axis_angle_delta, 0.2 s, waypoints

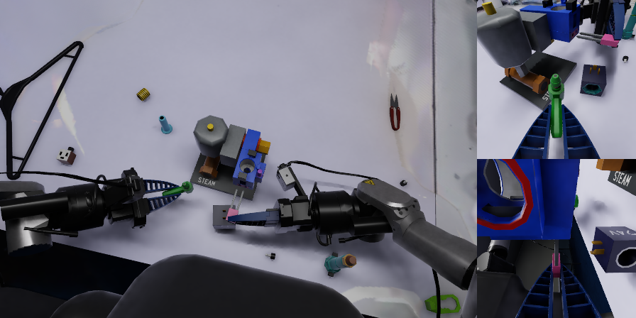R 250 18 108, -27 96 0, 0 0 -100, 9. L 290 167 73, 46 -77 -44, -87 -48 -8, 14. Camera 127 -17 776, 36 8 -93, 22 -98 0

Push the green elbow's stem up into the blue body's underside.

right position: 0.0 -0.1 0.0; gripper: 0.0
left position: 1.0 -3.0 -0.4; rotation: 0.29 0.78 -0.55 1.8; gripper: 0.0
